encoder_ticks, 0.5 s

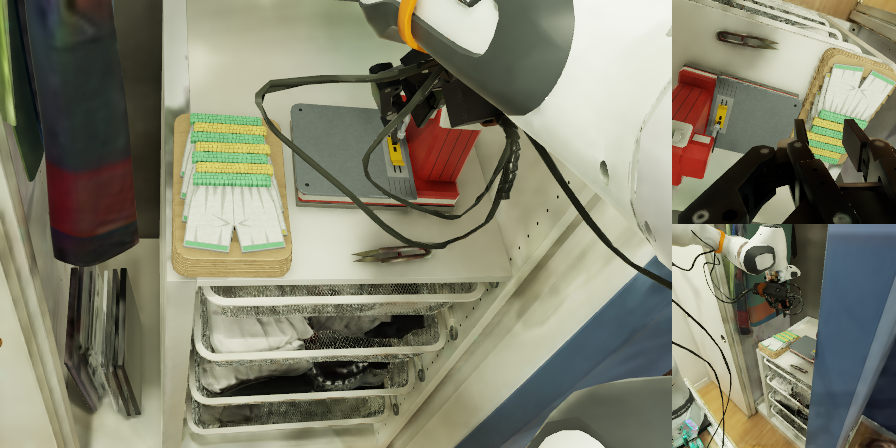R joints 2 -15 -9 -132 3 127 -27, 505 -54 332, 15 7 -99, -32 95 2, 33. Camera -10 184 885, 55 -22 -81, -9 -98 20
2065,1875,1945,549,2087,3487,1741,33

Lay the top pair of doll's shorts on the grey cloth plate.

2160,2161,1999,725,2085,3510,1232,33
